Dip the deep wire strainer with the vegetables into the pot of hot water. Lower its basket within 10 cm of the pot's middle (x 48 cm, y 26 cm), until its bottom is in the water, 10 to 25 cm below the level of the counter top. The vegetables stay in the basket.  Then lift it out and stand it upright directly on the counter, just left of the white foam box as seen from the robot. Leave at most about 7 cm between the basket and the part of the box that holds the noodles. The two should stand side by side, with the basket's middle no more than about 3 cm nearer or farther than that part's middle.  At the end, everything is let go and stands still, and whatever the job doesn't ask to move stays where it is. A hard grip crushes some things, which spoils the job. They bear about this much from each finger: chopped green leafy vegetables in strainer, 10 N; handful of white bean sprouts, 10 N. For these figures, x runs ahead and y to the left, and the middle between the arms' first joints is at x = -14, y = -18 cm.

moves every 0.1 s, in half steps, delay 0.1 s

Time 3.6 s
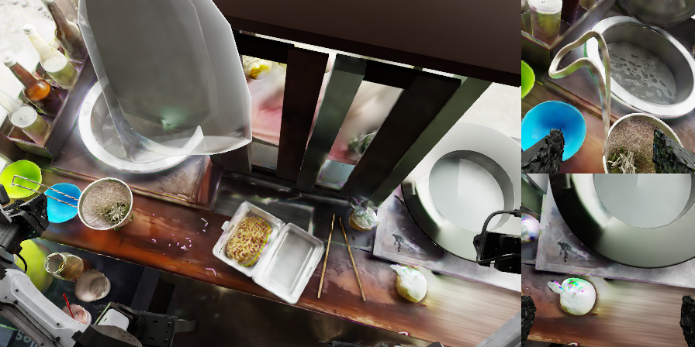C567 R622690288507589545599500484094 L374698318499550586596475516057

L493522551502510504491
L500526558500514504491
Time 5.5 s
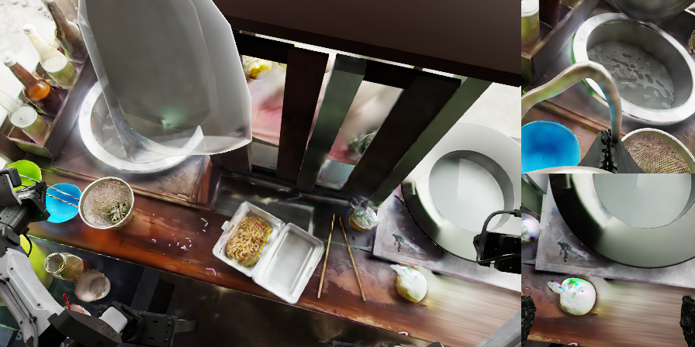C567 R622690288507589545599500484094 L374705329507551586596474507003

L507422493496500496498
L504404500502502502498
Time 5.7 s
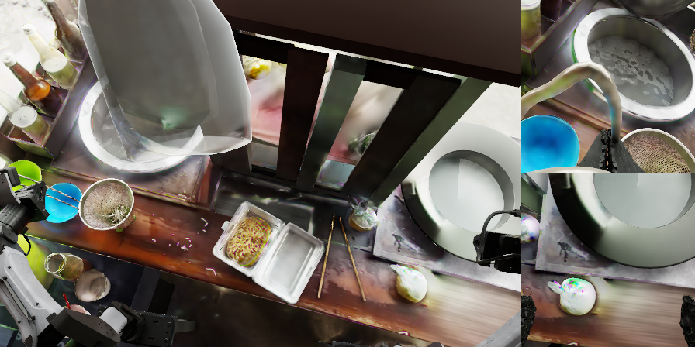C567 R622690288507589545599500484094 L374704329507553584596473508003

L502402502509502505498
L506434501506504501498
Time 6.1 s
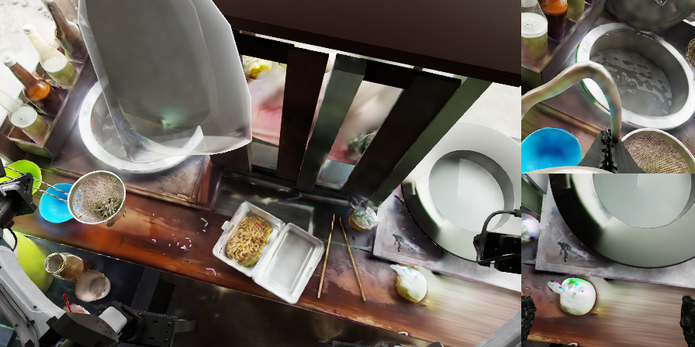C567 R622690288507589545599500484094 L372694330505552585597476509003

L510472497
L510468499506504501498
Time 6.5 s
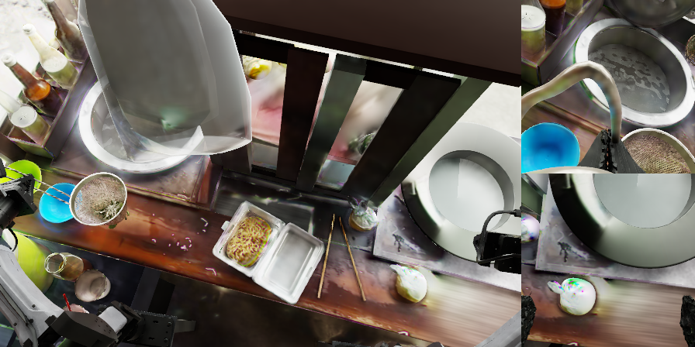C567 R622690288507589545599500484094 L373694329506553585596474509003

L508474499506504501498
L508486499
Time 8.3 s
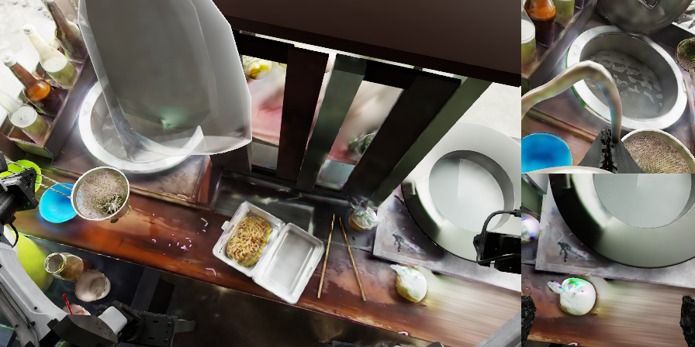C567 R622690288507589545599500484094 L376690333509550586597475505003

L472502585500486502498
L477504595500488502498
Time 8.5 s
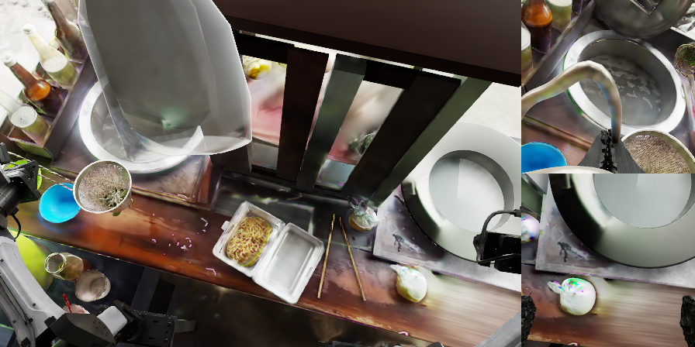C567 R622690288507589545599500484094 L377689337509550586596474505003

L482504598500488502498
L482502600502486504498
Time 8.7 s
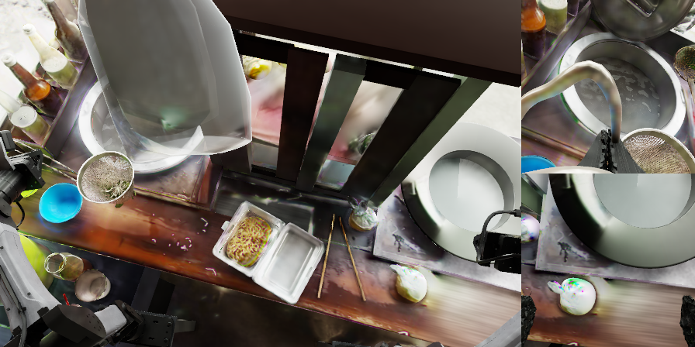C567 R622690288507589545599500484094 L378690345510551585596473505003

L482500596502486504498
L480500601502488504498
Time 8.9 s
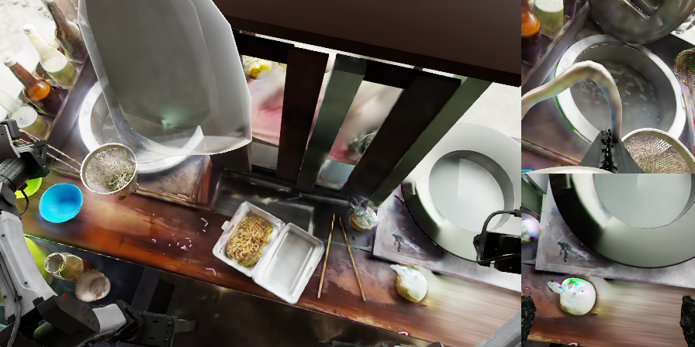C567 R622690288507589545599500484094 L379690350510552585596473505003

L480500603502488504498
L480502601505488506498
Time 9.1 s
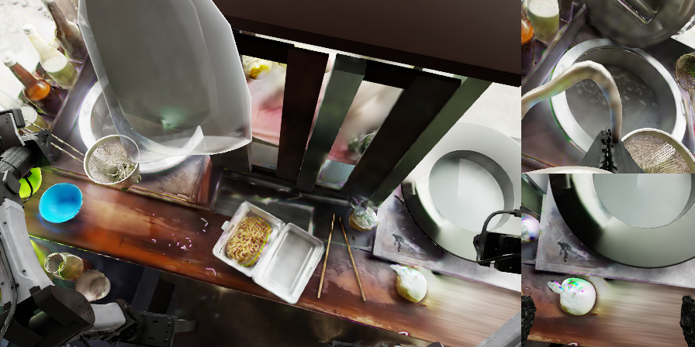C567 R622690288507589545599500484094 L379690357510552585596473505003

L484506602505488506498
L484510604504488504498
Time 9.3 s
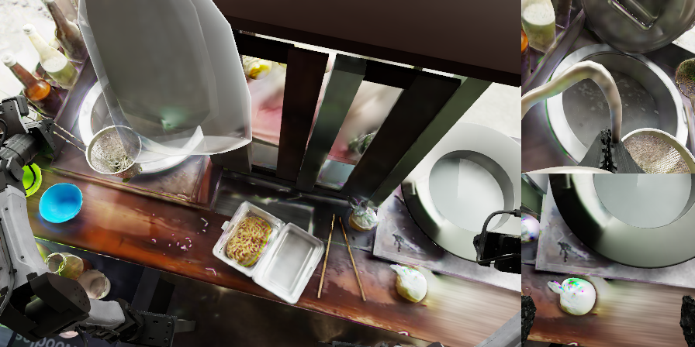C567 R622690288507589545599500484094 L380690363511552585596474504003

L484508602507486505498
L484516604507486505498
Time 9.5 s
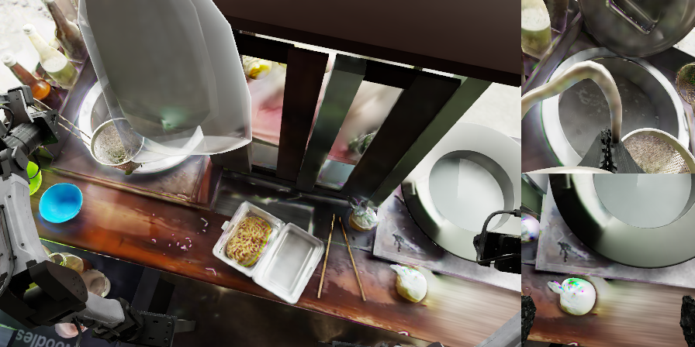C567 R622690288507589545599500484094 L381691370511553584596474504003

L484522604509488505498
L482522602509488505498
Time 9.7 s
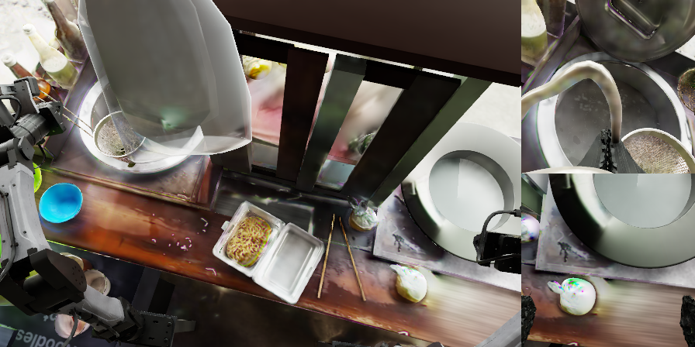C567 R622690288507589545599500484094 L382692376511553584596474504003

L482534600511488505498
L484542598511488507498
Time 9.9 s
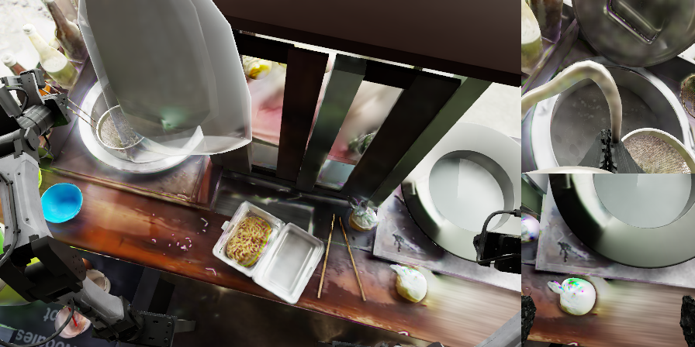C567 R622690288507589545599500484094 L382695383511553584596474504003

L485542592513488507498
L487550588513490507498
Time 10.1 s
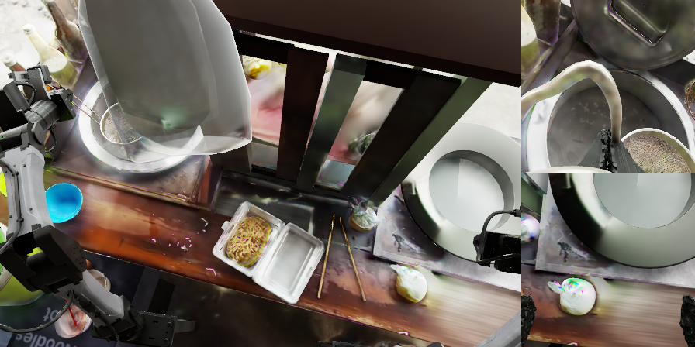C567 R622690288507589545599500484094 L383700390511553584596474503003

L484556582515490507498
L483552574515488507498
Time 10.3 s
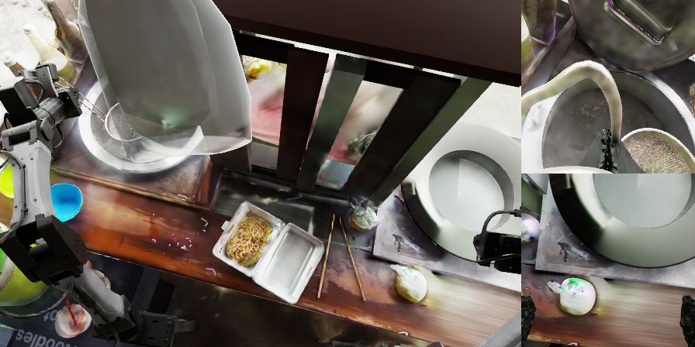C567 R622690288507589545599500484094 L383704393511552584596474503003

L482562564515488507498
L484576556513488507498
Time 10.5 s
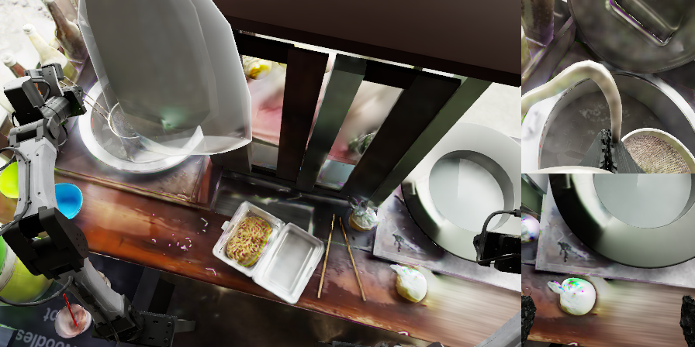C567 R622690288507589545599500484094 L383707397511551585597475503003

L485588548511490505498
L486608538506490503498
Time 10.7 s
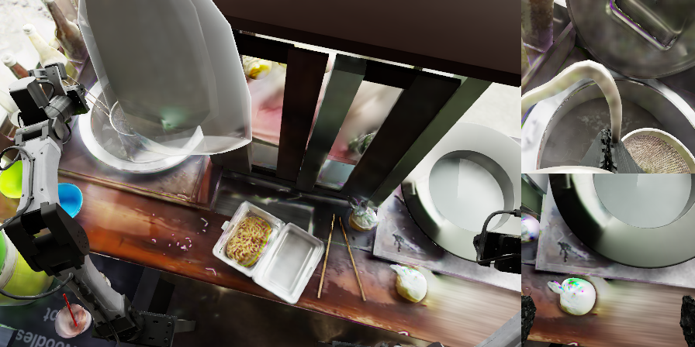C567 R622690288507589545599500484094 L383712400511548587597476502003

L487618529504490502498
L488612523504490504498
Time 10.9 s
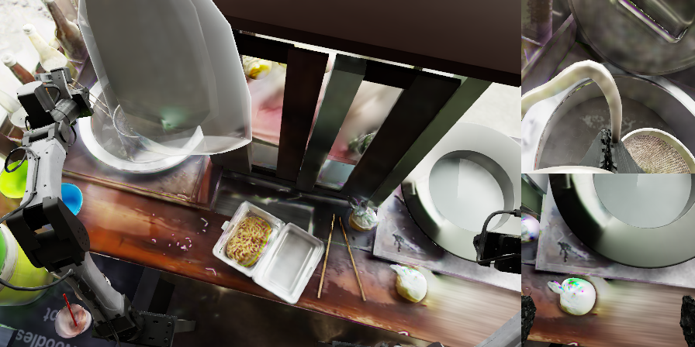C567 R622690288507589545599500484094 L383717401511549587597475502003

L488578521506490503498
L490566519506490503498
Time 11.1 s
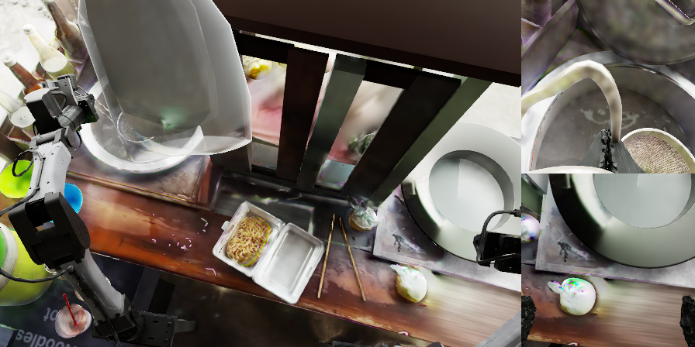C567 R622690288507589545599500484094 L383727401511550586597475502003

L489558515504490504498
L491562513502490504498
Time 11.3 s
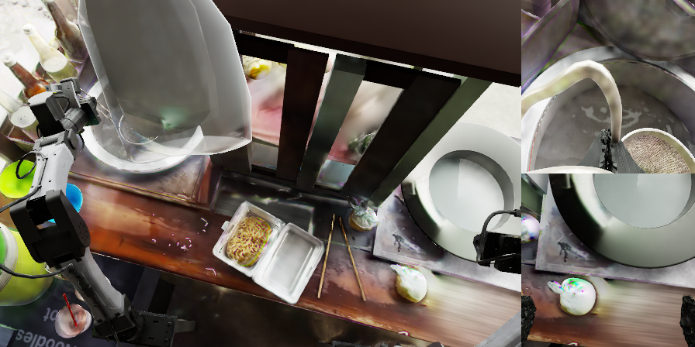C567 R622690288507589545599500484094 L383727402511549587597475502003

L491572509498490502498
L493574507498490500498
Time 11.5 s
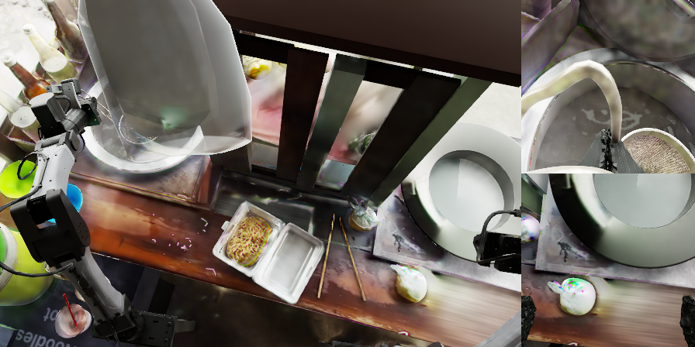C567 R622690288507589545599500484094 L383729402511549586597475502003

L493568507498490500498
L493562507498490502498
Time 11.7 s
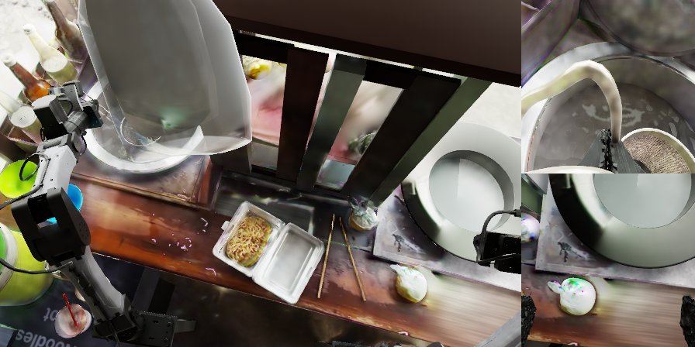C567 R622690288507589545599500484094 L383732401511550586597475502003

L493556507498490502498
L493558507498490502498
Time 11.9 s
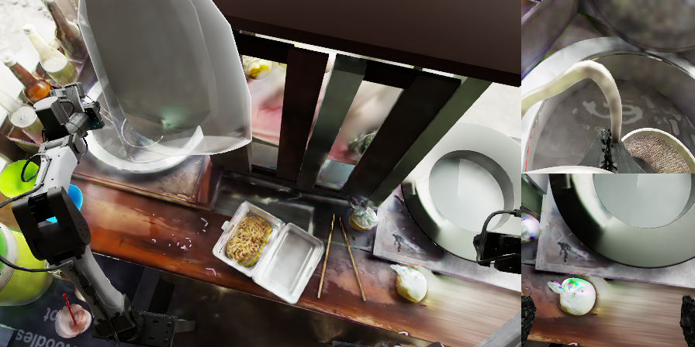C567 R622690288507589545599500484094 L383733401511550586597475502003

L493562507498490502498
L493560507498490502498
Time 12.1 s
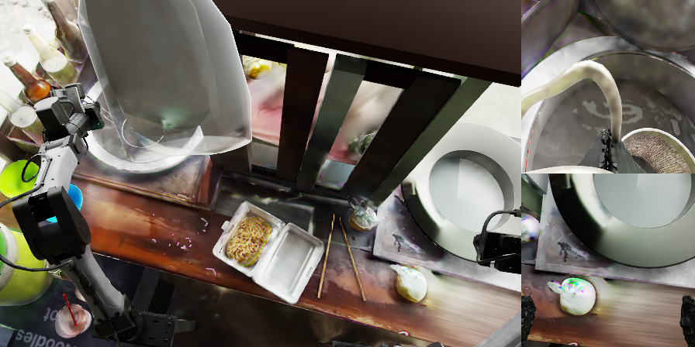C567 R622690288507589545599500484094 L383734401511550586597475502003

L492554505498490502498
L493548507498490502498
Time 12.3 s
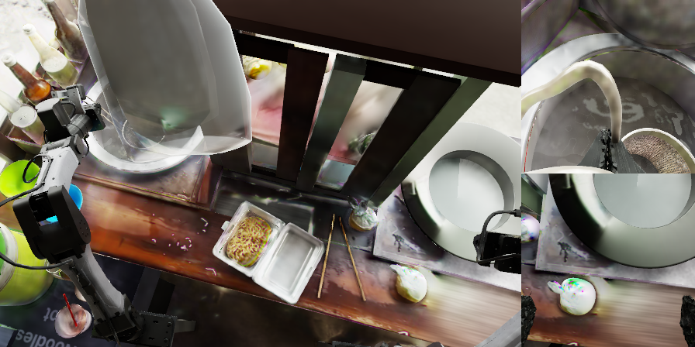C567 R622690288507589545599500484094 L383735401511551585597474503003

L493542507500490502498
L493542507500490502498
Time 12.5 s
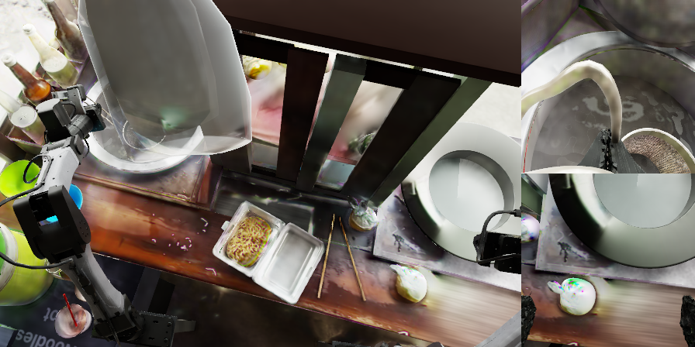C567 R622690288507589545599500484094 L383736401511551585597474503003

L493542507500490502498
L493538507500492502498
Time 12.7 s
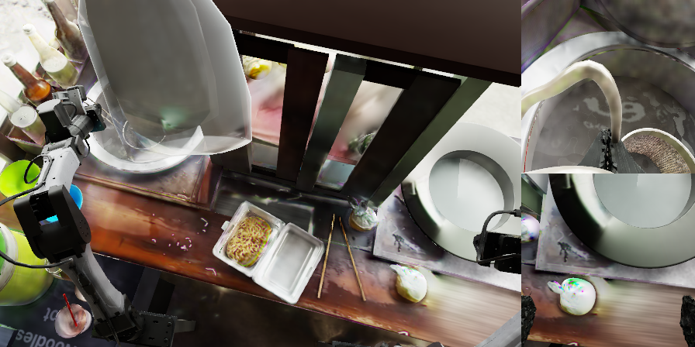C567 R622690288507589545599500484094 L383737401510551585597475504003

L494522505500494502498
L494500505
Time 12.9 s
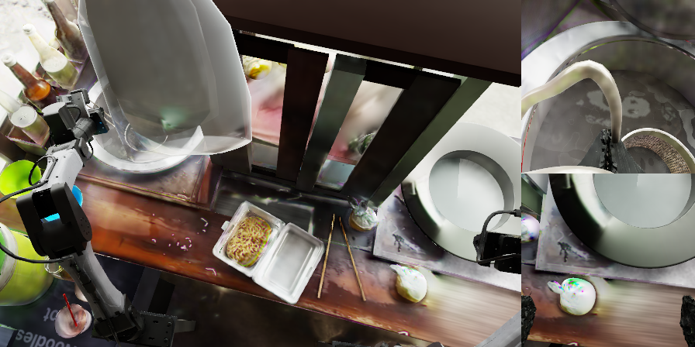C567 R622690288507589545599500484094 L383742401509553585597475506003

L495486507506498501498
L496484504
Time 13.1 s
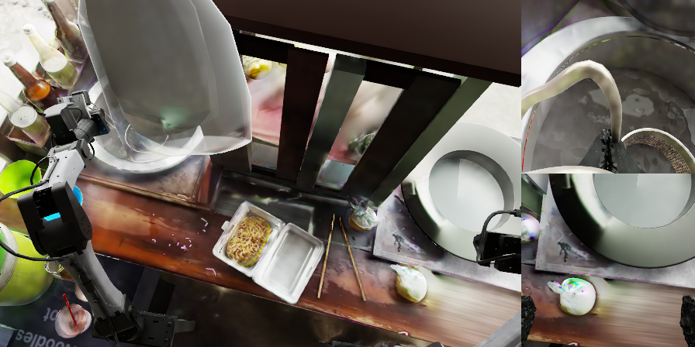C567 R622690288507589545599500484094 L382742402507552585597475507003

L500490502
L500494500
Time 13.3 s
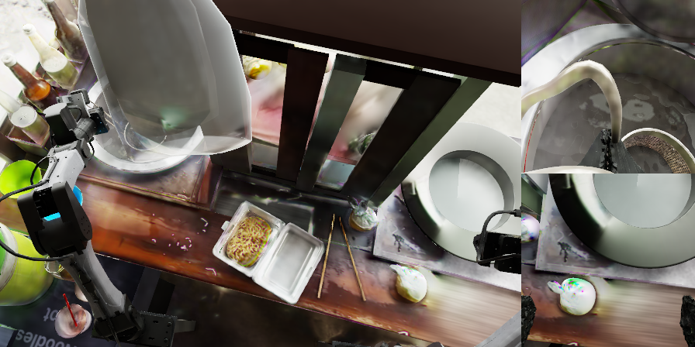C567 R622690288507589545599500484094 L382742402507551586597476507003

L502496498
L502496498
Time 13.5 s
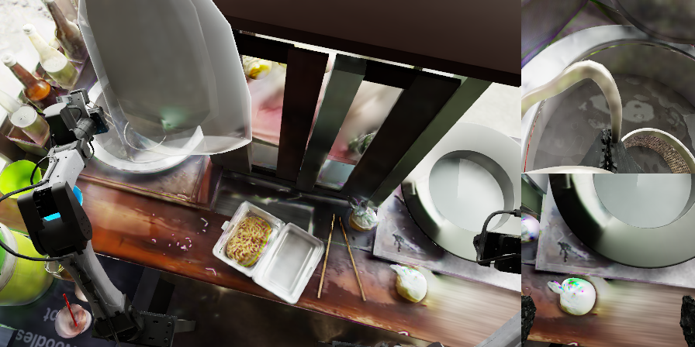C567 R622690288507589545599500484094 L382742402507551586597476507003

L502496498
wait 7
L503476492494500499498
L507452485487500495498
L507412485488500497498
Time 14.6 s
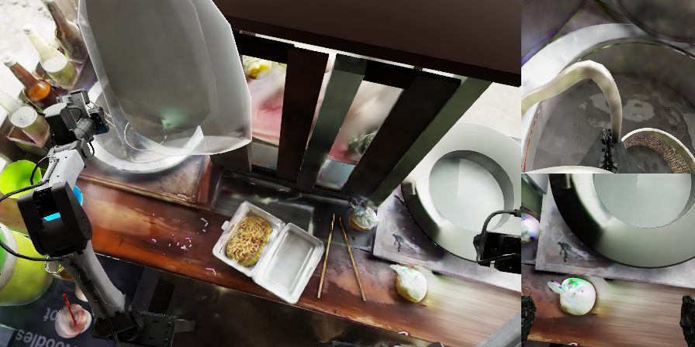C567 R622690288507589545599500484094 L382743401507553585597475508003

L503362492
L504320496
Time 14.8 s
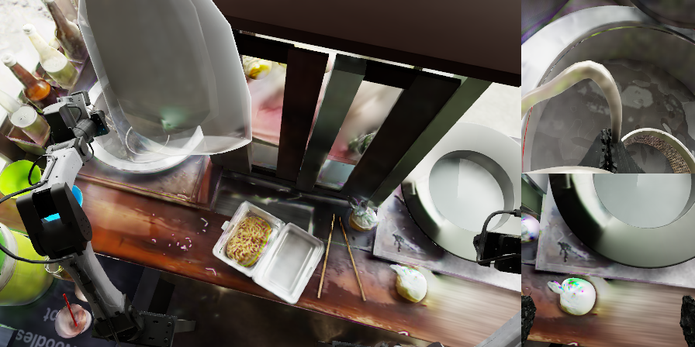C567 R622690288507589545599500484094 L383739400508558581596473509003

L504350496508500503498
L509364487
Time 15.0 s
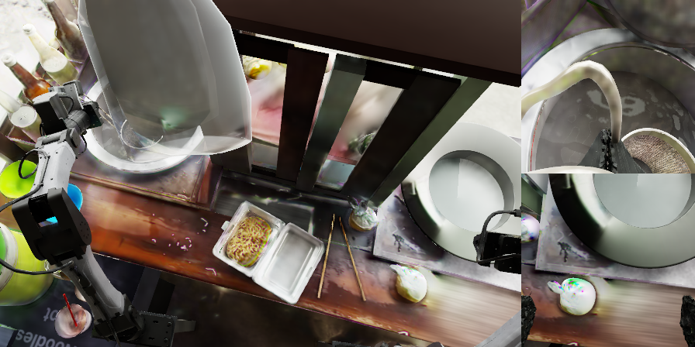C567 R622690288507589545599500484094 L383729400508556583596474509003

L517384472500500500498
L522380460
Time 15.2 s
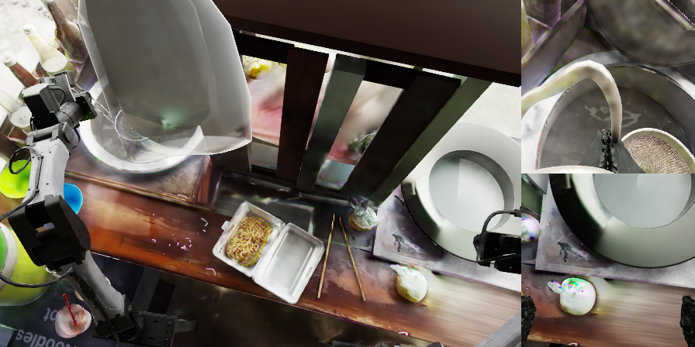C567 R622690288507589545599500484094 L383719400507554584597475508003

L532366440502500500498
L539352428508498501498
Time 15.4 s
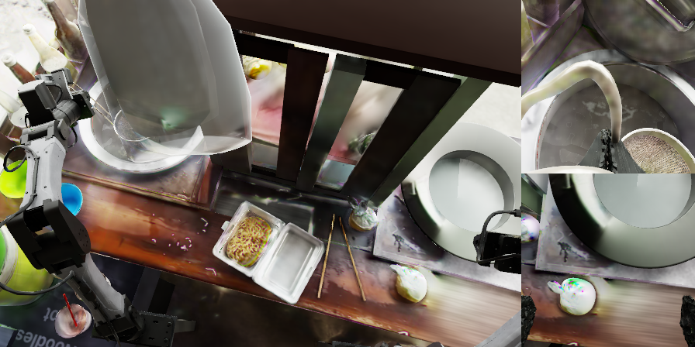C567 R622690288507589545599500484094 L385712396508556582596474508003

L542368421510498503498
L542406417506498501498
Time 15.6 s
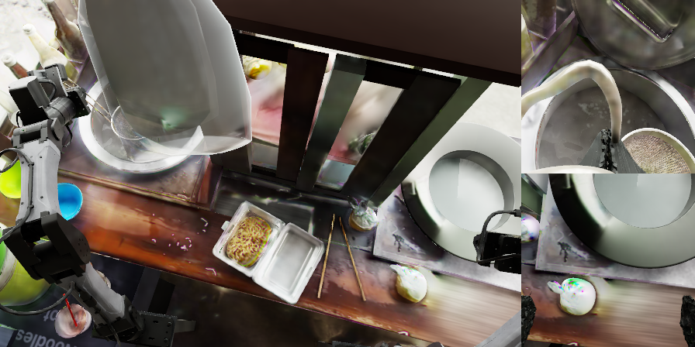C567 R622690288507589545599500484094 L387702392508553585597475507003

L535456424
L531492425492496499498
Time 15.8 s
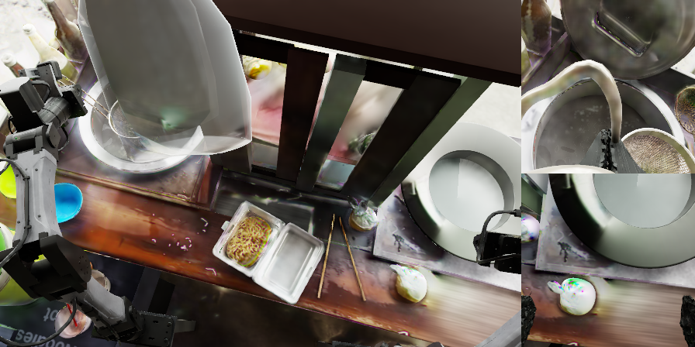C567 R622690288507589545599500484094 L391692386508548587597476505003

L532504422492494499498
L530498423494494501498
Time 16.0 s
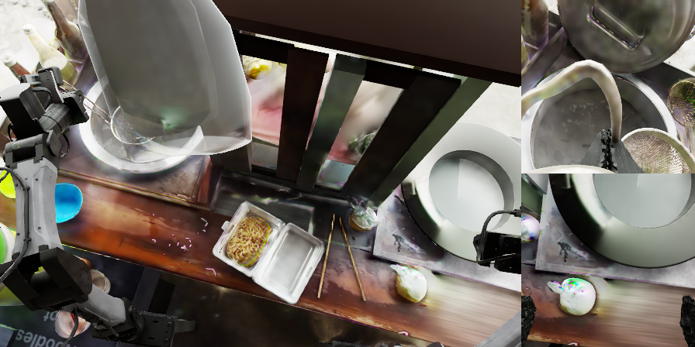C567 R622690288507589545599500484094 L394692380508550586597475505003

L532486422
L530482423502494502498
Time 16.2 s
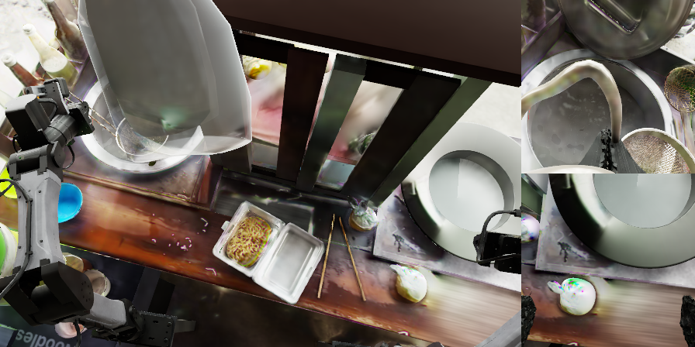C567 R622690288507589545599500484094 L397693374509552585596474506003

L528490423500494502498
L529496425500494502498
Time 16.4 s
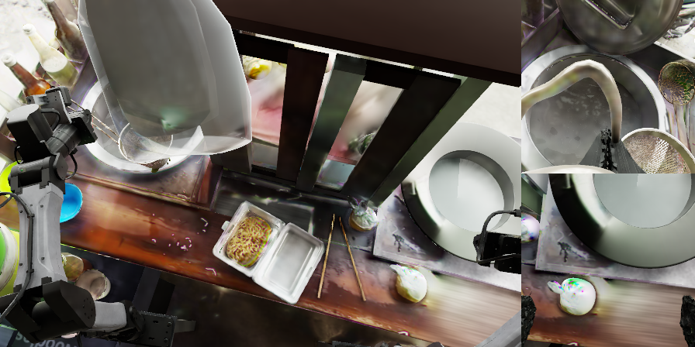C567 R622690288507589545599500484094 L400691367509551585596474506003

L529498425498494502498
L527504425496492502498
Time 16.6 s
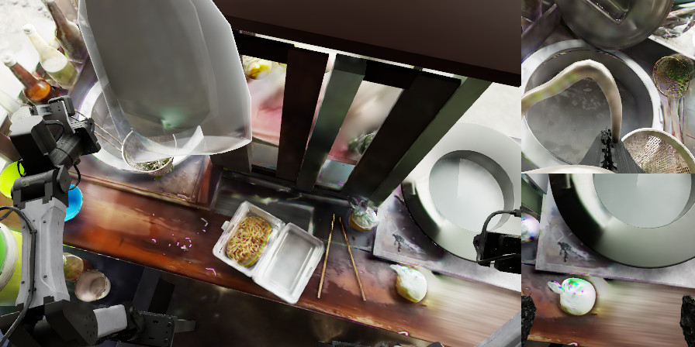C567 R622690288507589545599500484094 L404691360509551586597474505003

L528504423496492502498
L526508421496492502498
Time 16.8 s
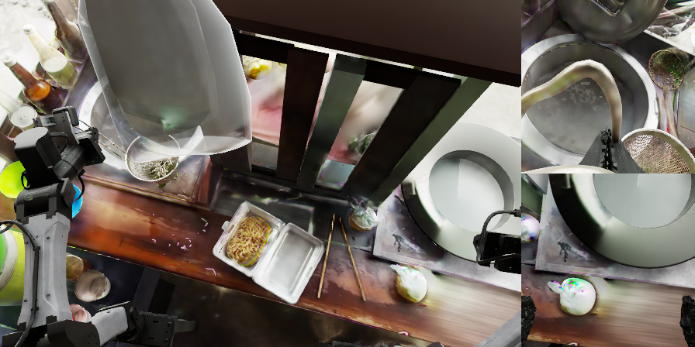C567 R622690288507589545599500484094 L407691355508551586597475505003

L524512423494492501498
L522514421492490501498
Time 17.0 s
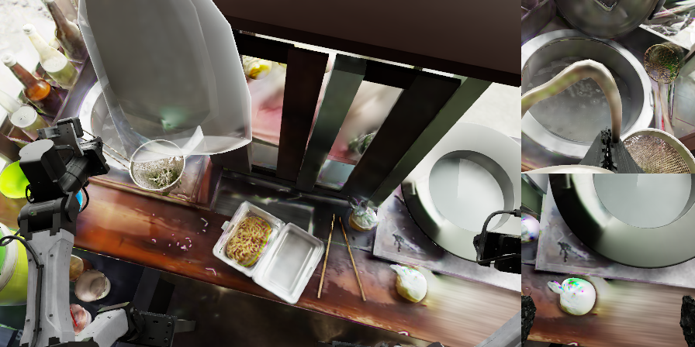C567 R622690288507589545599500484094 L410691349508550586597475505003

L522514419492490501498
L520516422492490501498
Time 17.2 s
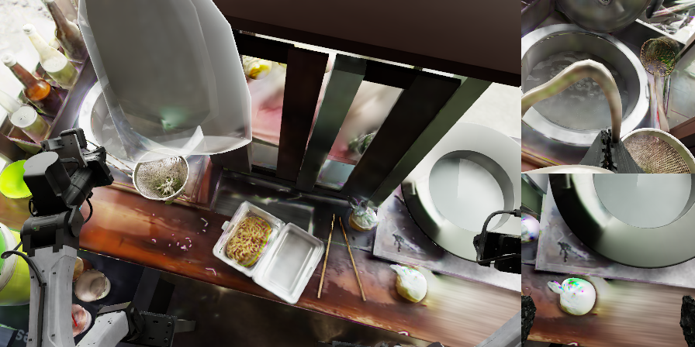C567 R622690288507589545599500484094 L413691342508550586597475506003

L520516422494488503498
L520514422494488503498
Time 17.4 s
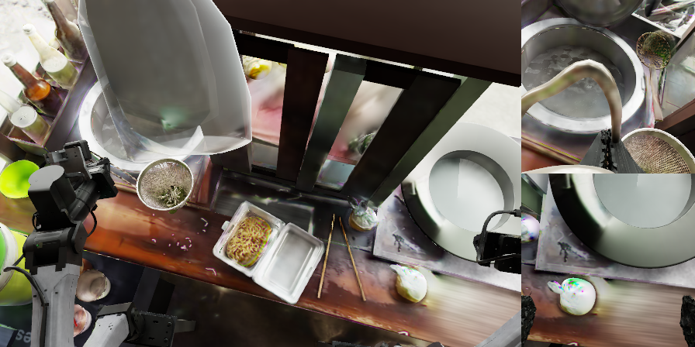C567 R622690288507589545599500484094 L416691336508550586597475506003

L515514428494488503498
L515522430496488502498
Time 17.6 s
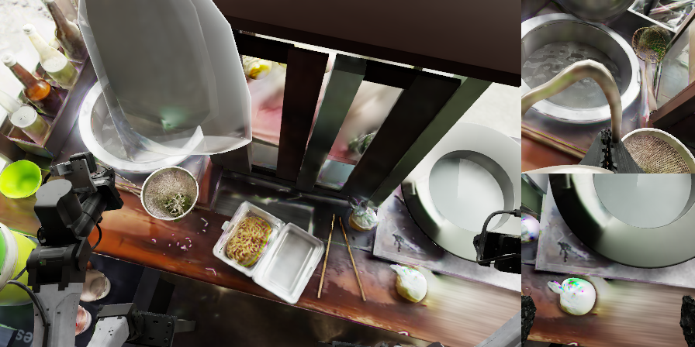C567 R622690288507589545599500484094 L420690328508550586597475505003

L516532438498488502498
L515538446498490502498
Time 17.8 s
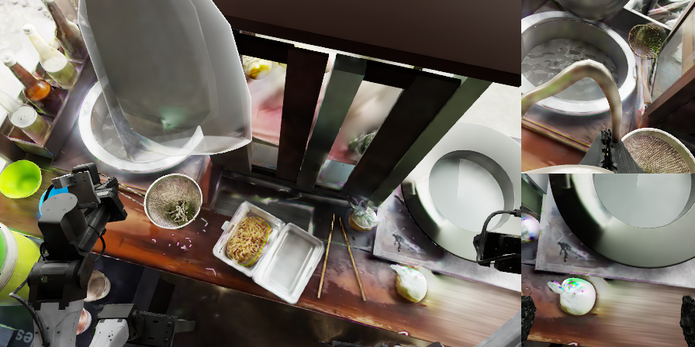C567 R622690288507589545599500484094 L422691324508549587597475505003

L503542468498490502498
L491540489498490502498
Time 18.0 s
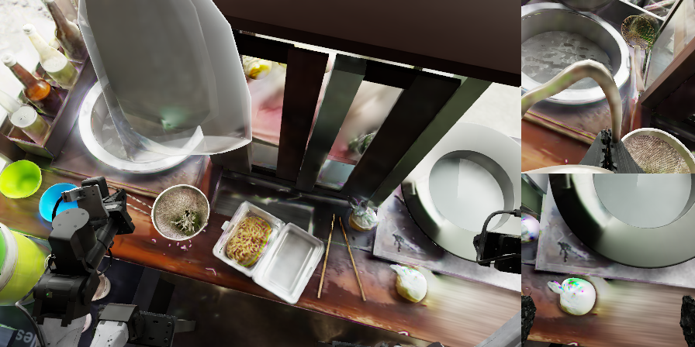C567 R622690288507589545599500484094 L426694319511549587597474503003

L486540501500490504498
L491528507502494504498
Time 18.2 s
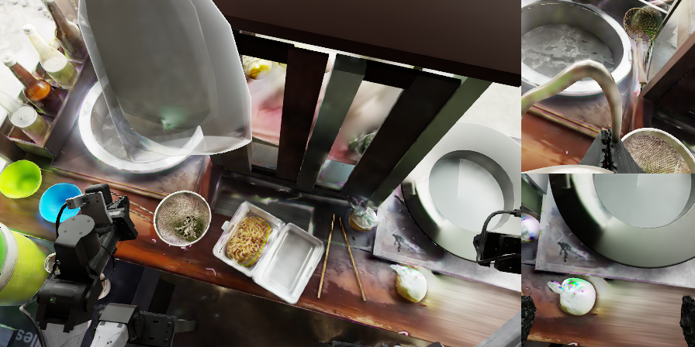C567 R622690288507589545599500484094 L426700317510552585597474505003

L493506509508494503498
L493492513510494503498
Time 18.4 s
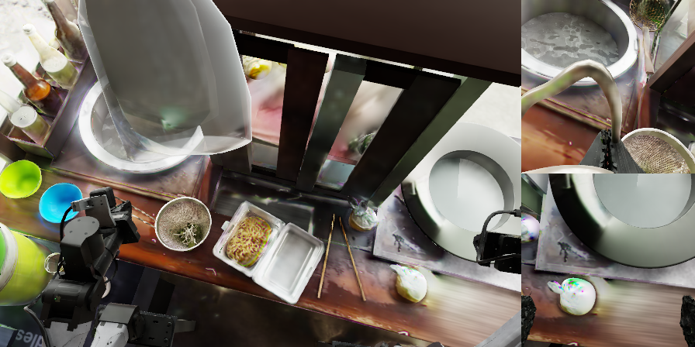C567 R622690288507589545599500484094 L426704316510554584597475505003

L493490515512494503498
L491496515510494501498
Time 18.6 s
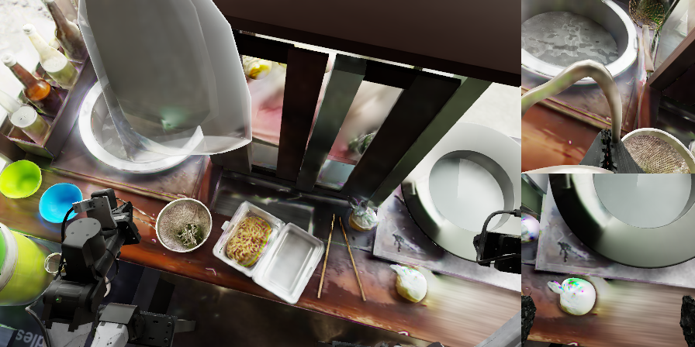C567 R622690288507589545599500484094 L426704316510553584597475504003

L491496513508494501498
L491496513508494501498
